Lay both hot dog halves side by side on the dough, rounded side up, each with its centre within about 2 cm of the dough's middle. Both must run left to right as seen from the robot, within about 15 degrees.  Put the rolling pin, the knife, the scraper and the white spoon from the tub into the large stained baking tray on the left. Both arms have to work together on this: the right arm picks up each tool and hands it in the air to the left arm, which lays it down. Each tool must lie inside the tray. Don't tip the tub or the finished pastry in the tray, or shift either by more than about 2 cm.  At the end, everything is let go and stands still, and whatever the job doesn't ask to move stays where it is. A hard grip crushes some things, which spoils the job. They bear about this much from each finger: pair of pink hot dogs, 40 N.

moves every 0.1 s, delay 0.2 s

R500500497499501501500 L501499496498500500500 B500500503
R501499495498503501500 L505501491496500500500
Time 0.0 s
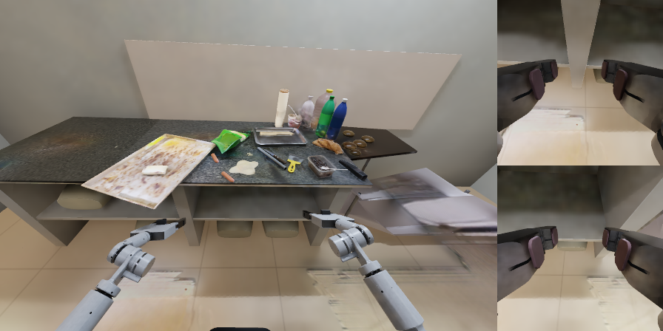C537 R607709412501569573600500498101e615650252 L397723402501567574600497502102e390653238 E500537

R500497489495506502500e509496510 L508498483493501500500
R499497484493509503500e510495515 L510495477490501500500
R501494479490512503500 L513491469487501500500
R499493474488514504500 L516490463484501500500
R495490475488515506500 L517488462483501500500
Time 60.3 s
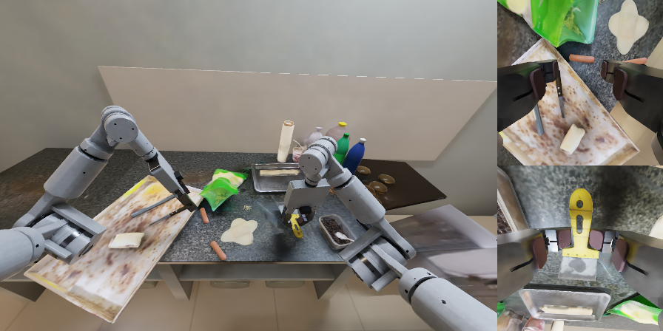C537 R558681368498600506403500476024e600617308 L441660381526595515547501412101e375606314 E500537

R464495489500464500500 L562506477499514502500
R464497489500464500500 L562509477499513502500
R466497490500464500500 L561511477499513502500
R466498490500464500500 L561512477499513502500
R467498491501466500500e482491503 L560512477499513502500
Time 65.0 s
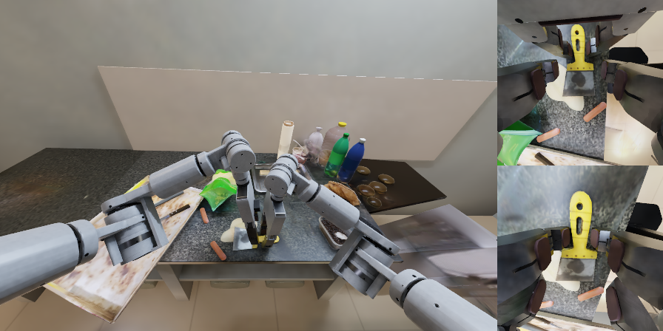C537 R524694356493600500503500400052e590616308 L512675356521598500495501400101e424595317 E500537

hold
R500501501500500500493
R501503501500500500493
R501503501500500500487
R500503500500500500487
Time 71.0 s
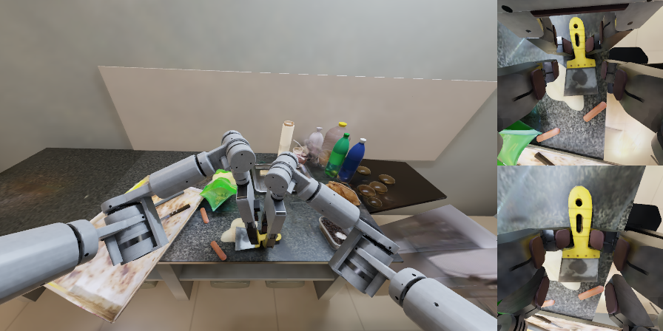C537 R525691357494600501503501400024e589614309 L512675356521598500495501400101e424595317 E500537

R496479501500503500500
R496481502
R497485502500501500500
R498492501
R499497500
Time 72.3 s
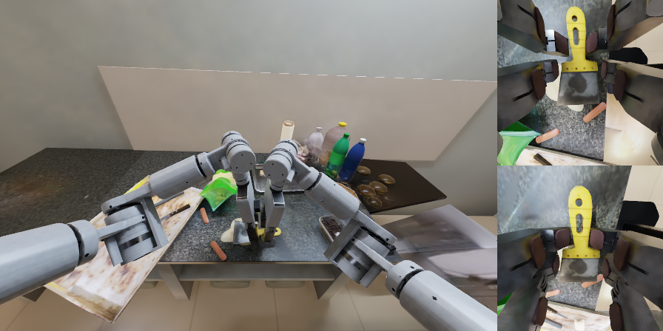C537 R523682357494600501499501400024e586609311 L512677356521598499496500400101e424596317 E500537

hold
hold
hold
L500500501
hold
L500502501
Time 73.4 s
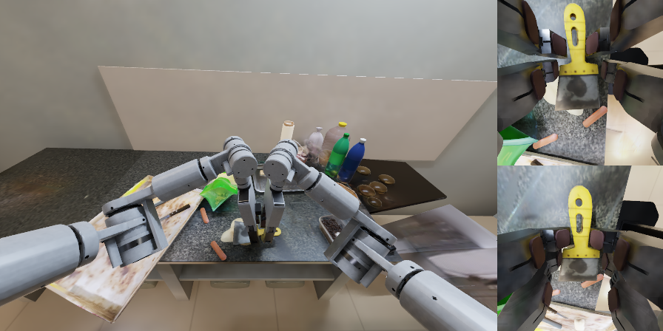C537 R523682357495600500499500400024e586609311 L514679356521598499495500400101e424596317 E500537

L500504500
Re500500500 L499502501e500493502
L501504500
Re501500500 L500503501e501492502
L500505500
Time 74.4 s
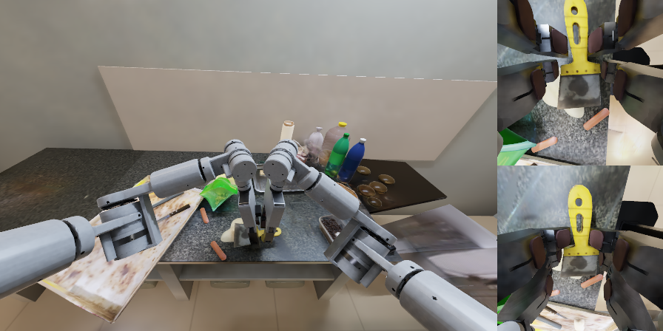C537 R523682357494600500499500400023e586609311 L514682356521598499495500400101e421593319 E500537

hold
hold
hold
hold
R506501500500500501537 L500500500500500501465
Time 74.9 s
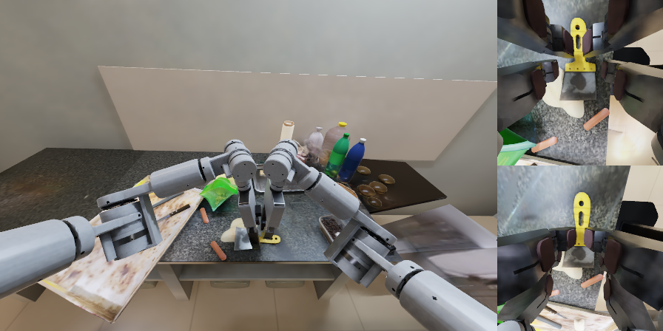C537 R523682357494600500499500400024e587610311 L514683356521598499495500400101e422593319 E500537

R512503500500500501537 L499500500500500501465
R524509499500499500514 L505500500500500500508
R533513497500498501500 L511502499e517510491
R526519498 L517503499e525509488
R514523499499499500500 L524505495499499499505
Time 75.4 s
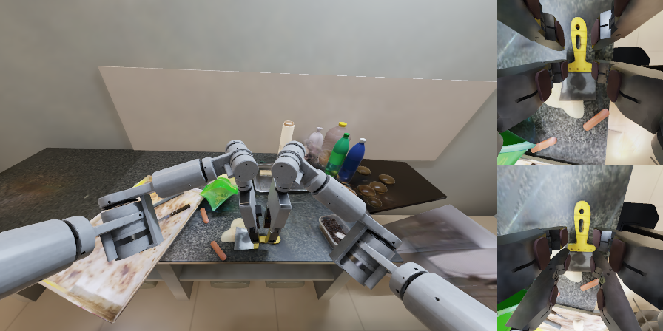C537 R531684356493600501501501400061e592613310 L515683357520598500496501400062e424593318 E500537

R505520499e500512492 L521508497
R502515499e497510492 L514512498499499500500
R499511498 L506512499
R500509499 L501510501
R500505500 L501506500500500501505
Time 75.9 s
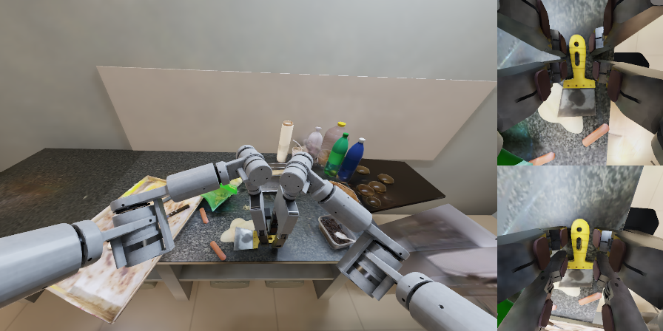C537 R535693356493600500501500400061e597619306 L524688356521598499497500400060e431592316 E500537

L500502500
L498500502e500503499
L499500500500500500506e500506498
hold
R500500500
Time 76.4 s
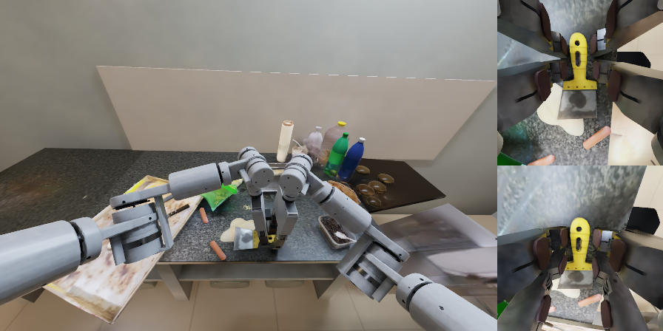C537 R535694356493600500502500400062e597620306 L524689356521598499497500400063e432590316 E500537

R500500500 L500500500500500500506
hold
hold
L500500500500500500505
hold
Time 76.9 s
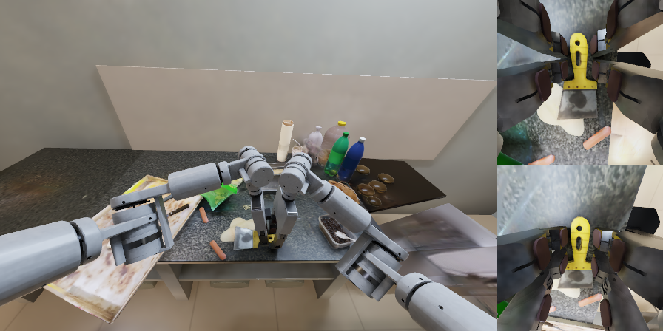C537 R535693356493600500502500400062e596619306 L524688356521598499497500400066e432590316 E500537

hold
hold
hold
hold
hold
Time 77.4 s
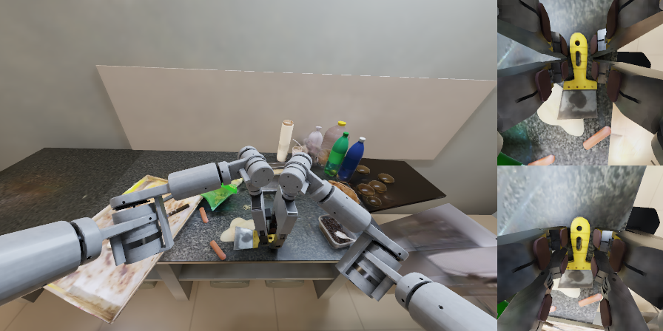C537 R535693356493600500502500400062e596619306 L524688356521598499497500400065e432590316 E500537

hold
hold
hold
hold
L500501500500500500505
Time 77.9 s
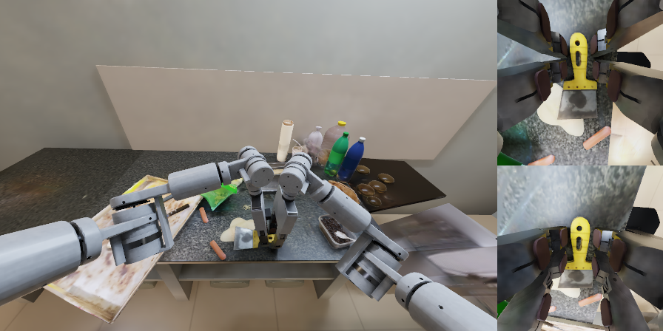C537 R535693356493600500502500400062e596619306 L524688356521598499497500400060e432590316 E500537

hold
hold
L500501500500500500506
hold
hold
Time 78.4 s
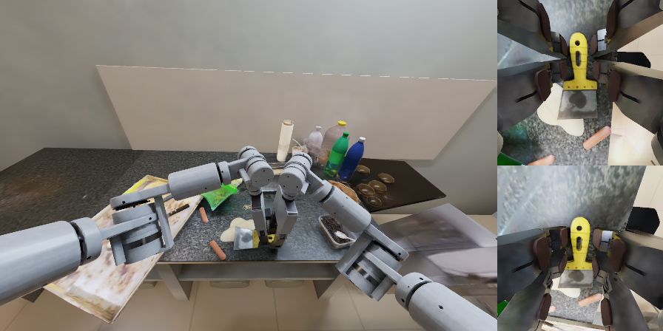C537 R535693356493600500502500400062e596619306 L524688356521598499497500400062e432590316 E500537

hold
hold
hold
hold
hold
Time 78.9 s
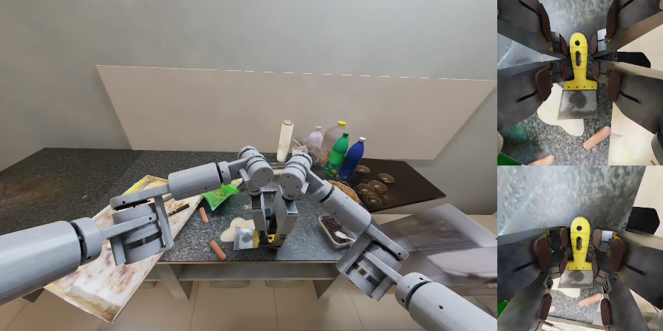C537 R535693356493600500502500400062e596619306 L524688356521598499497500400065e432590316 E500537

L500500500500500500505
hold
hold
L500501500500500500507
hold
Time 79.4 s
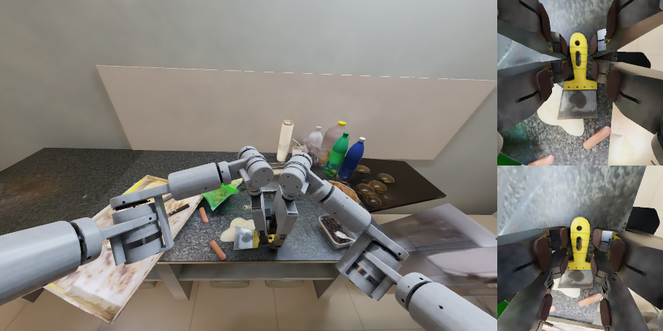C537 R535693356493600500502500400062e596619306 L524688356521598499497500400065e432590316 E500537

hold
L500500500500500500505
hold
hold
L500501500500500500505
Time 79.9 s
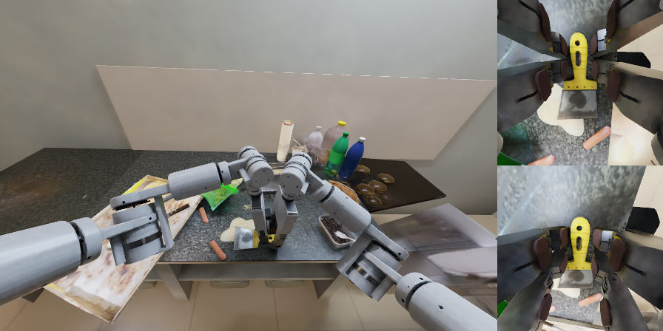C537 R535693356493600500502500400062e596619306 L524688356521598499497500400061e432590316 E500537

hold
hold
hold
hold
hold
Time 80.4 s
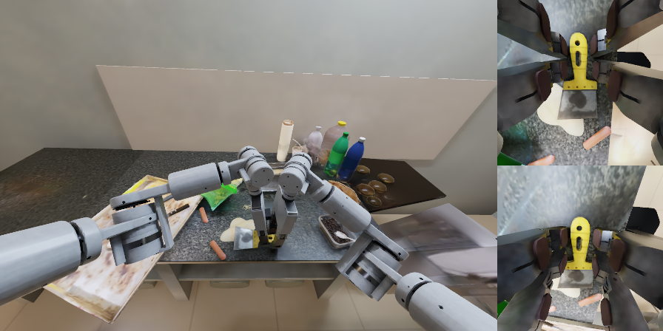C537 R535693356493600500502500400062e596619306 L524688356521598499497500400059e432590316 E500537

hold
hold
L500501500500500500506
hold
hold
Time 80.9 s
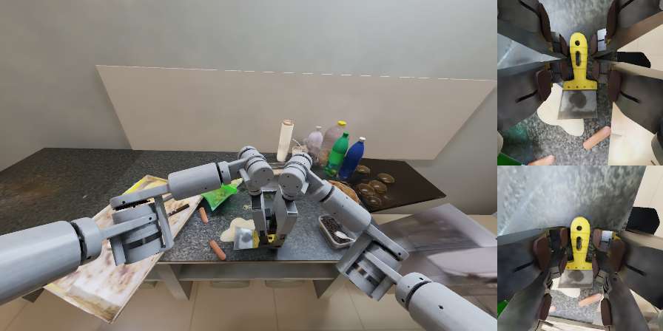C537 R535693356493600500502500400062e596619306 L524688356521598499497500400064e432590316 E500537

L500500500500500500506
hold
hold
L500501500500500500505
hold
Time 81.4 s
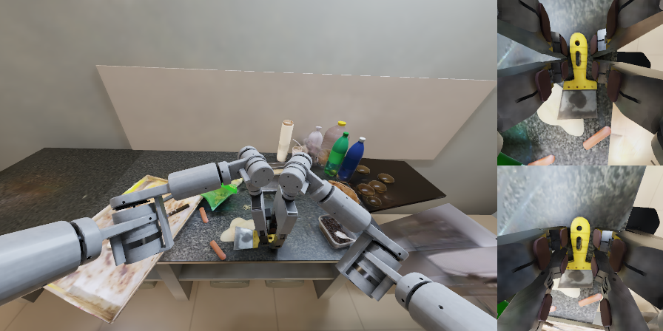C537 R535693356493600500502500400062e596619306 L524688356521598499497500400066e432590316 E500537

hold
hold
hold
hold
hold
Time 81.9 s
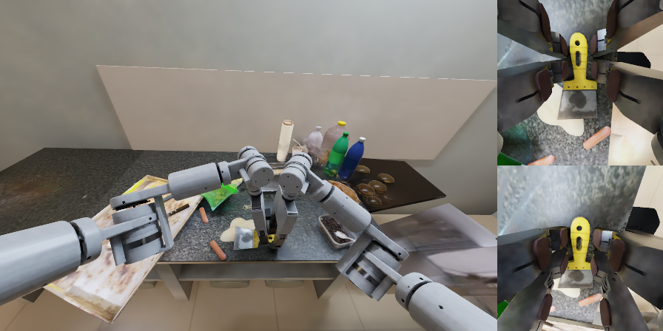C537 R535693356493600500502500400062e596619306 L524688356521598499497500400064e432590316 E500537

hold
L500501500500500500506
hold
hold
L499501500500500500506
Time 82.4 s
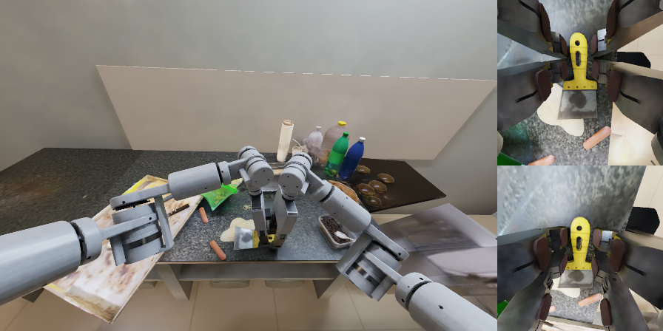C537 R535693356493600500502500400062e596619306 L524688356521598499497500400060e432590316 E500537

hold
hold
L500500500500500500505
hold
hold
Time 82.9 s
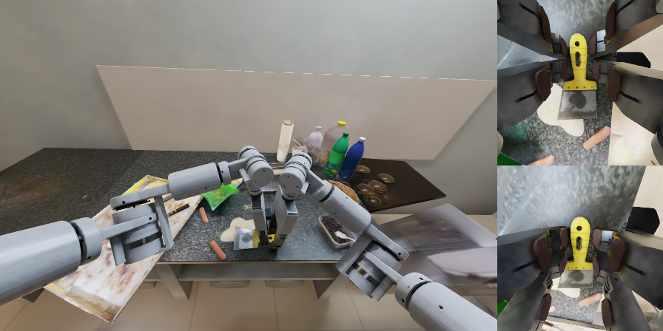C537 R535693356493600500502500400062e596619306 L525688356521598499496500400061e432590316 E500537

hold
hold
hold
hold
hold
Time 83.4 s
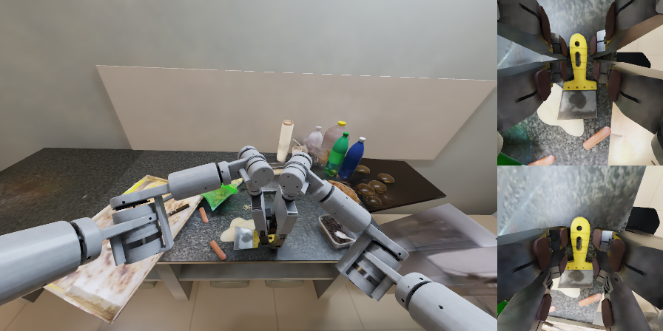C537 R535693356493600500502500400062e596619306 L525688356521598499496500400065e432590316 E500537

L500501500500500500505
hold
hold
L500501500500500500507
hold
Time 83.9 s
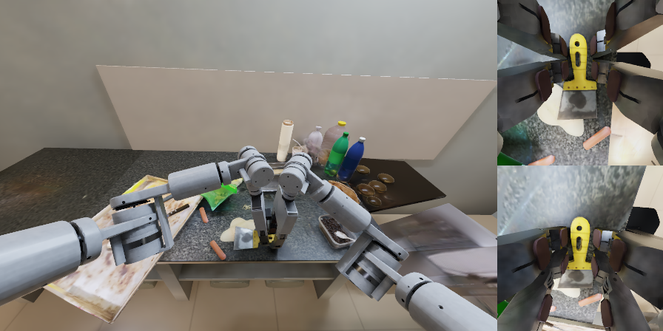C537 R535693356493600500502500400062e596619306 L525688356521598499496500400065e432590316 E500537

hold
hold
hold
hold
hold
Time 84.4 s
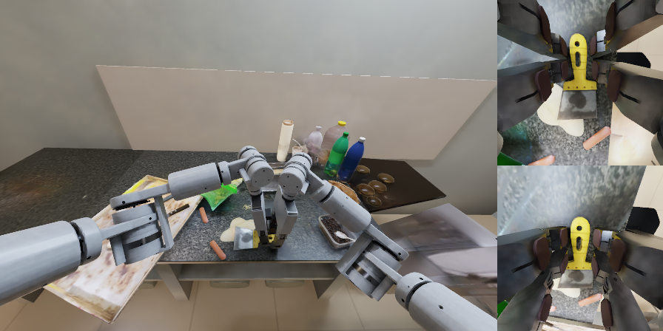C537 R535693356493600500502500400062e596619306 L525688356521598499496500400064e432590316 E500537

hold
hold
R500503500500500500493
R501506500500500500493
R501506500500500500487 L501500500500500500505
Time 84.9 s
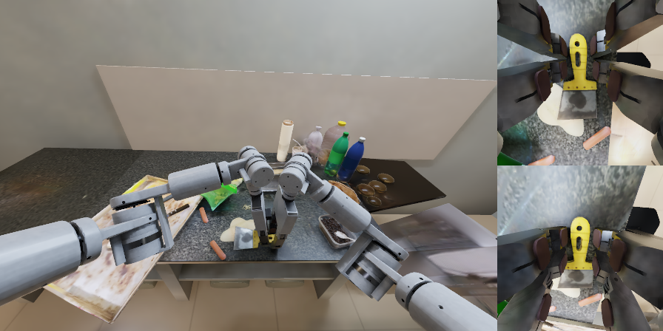C537 R535693356493600500502500400051e596619306 L525688356521598499496500400060e432590316 E500537

R501505500500500500487
R501504499500500500493
R500503500500500500487 L500501500500500500506
R500502500
hold
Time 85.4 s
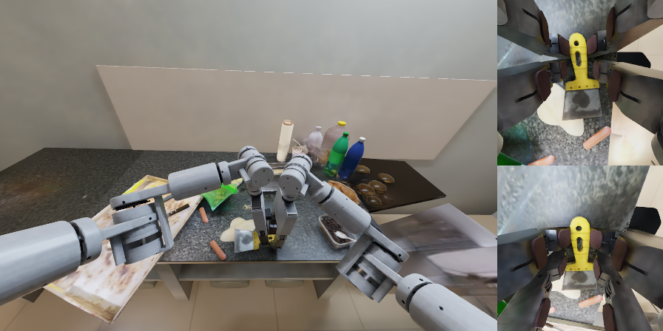C537 R535694356493600500502500400022e596620306 L525688356521598499497500400062e432590316 E500537

L500500500500500500506
hold
hold
hold
hold
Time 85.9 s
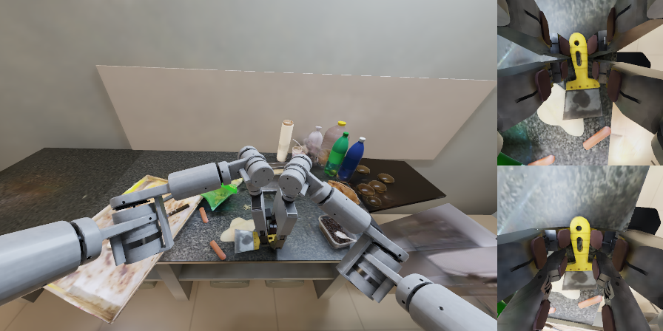C537 R535694356493600500502500400026e596620306 L525688356521598499497500400066e432590316 E500537

hold
hold
R500501500500500500495
L500501500500500500505
hold
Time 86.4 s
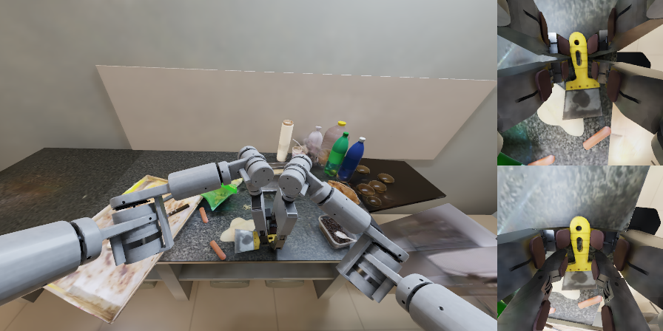C537 R535694357493600500502500400027e596620306 L525688356521598499497500400066e432590316 E500537

R500500500500500500505
L500501500500500500506
R500500500500500500500
hold
L500500500500500500506
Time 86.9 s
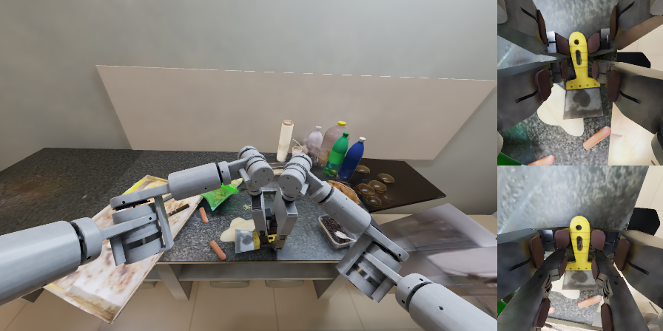C537 R535694357493600500503501400027e596620306 L525688356521598499497500400060e432590316 E500537

hold
hold
hold
hold
hold
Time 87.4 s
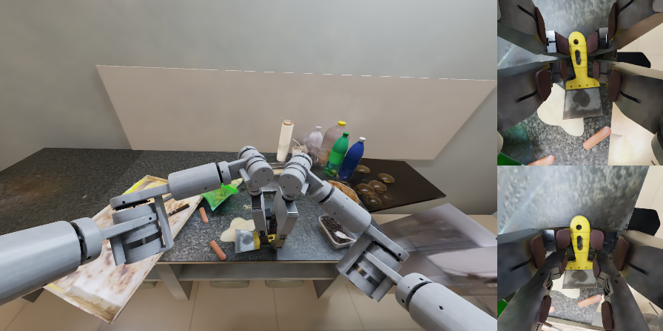C537 R535693357493600501503501400026e596619306 L525688356521598499497500400060e432590316 E500537

hold
hold
L500501500500500500505
hold
hold
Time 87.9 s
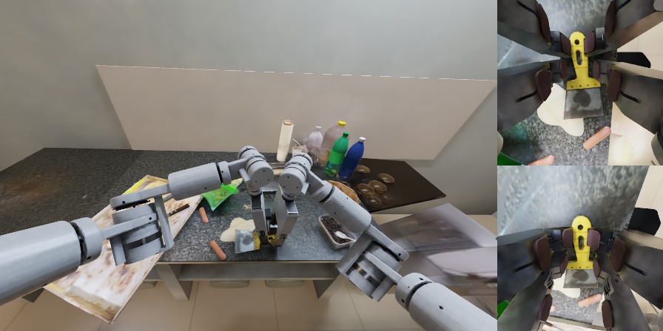C537 R535693357493600501503501400023e596619306 L525688356521598499497500400065e432590316 E500537

L500501500500500500506
hold
hold
L500501500500500500506
hold
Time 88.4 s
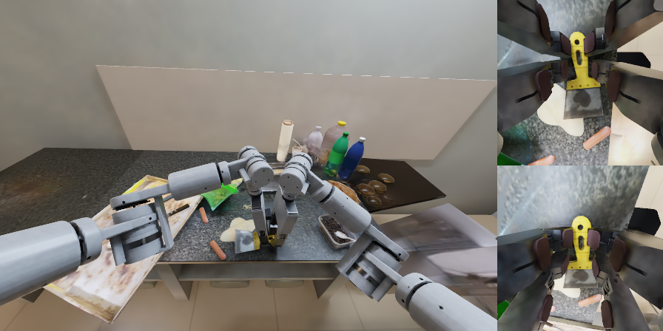C537 R535693357493600501503501400023e596619306 L525688356521598499497500400066e432590316 E500537

hold
L500500500500500500506
hold
hold
hold
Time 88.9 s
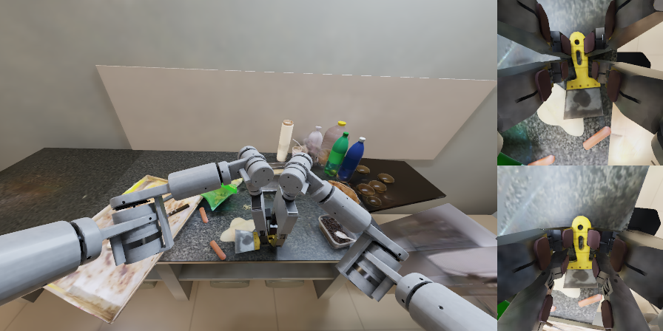C537 R535693357493600501503501400023e596619306 L525688356521598499497500400064e432590316 E500537

hold
hold
hold
hold
L500501500500500500505
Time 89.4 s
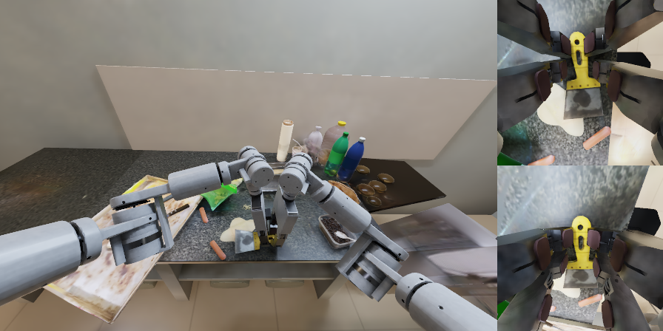C537 R535693357493600501503501400023e596619306 L525688356521598499497500400060e432590316 E500537

hold
hold
L500501500500500500506
L500501500
hold
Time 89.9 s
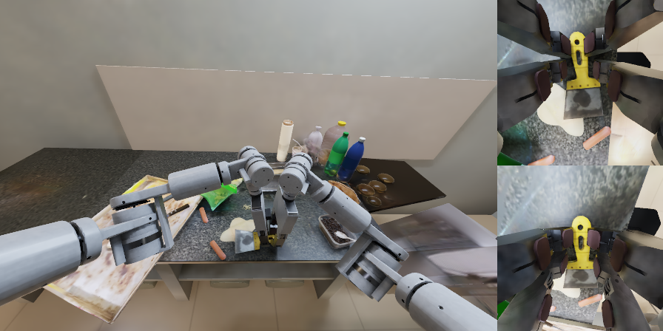C537 R535693357493600501503501400023e596619306 L525688356521598499497500400062e432590316 E500537

L500500500500500500506
hold
hold
hold
hold
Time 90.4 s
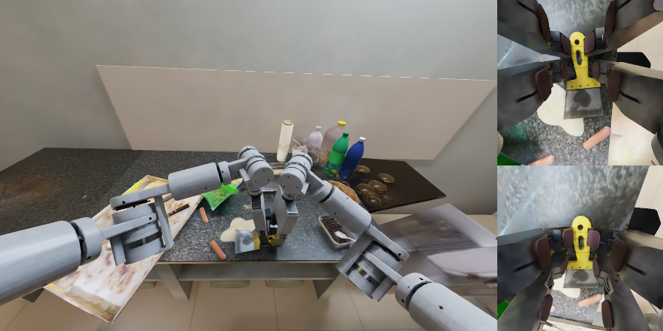C537 R535693357493600501503501400023e596619306 L525688356521598499497500400065e432590316 E500537

hold
hold
hold
L500501500500500500505
hold
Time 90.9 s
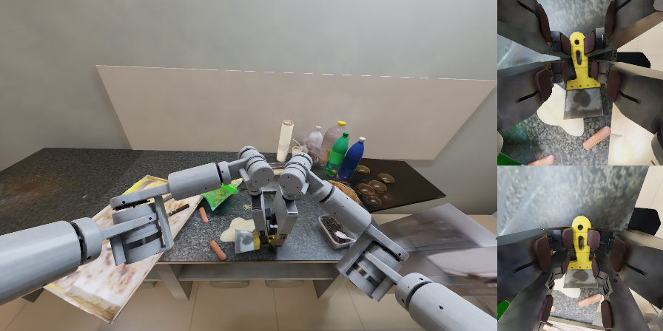C537 R535693357493600501503501400023e596619306 L525688356521598499497500400066e432590316 E500537

hold
L500501500500500500506
hold
hold
L500500500500500500505
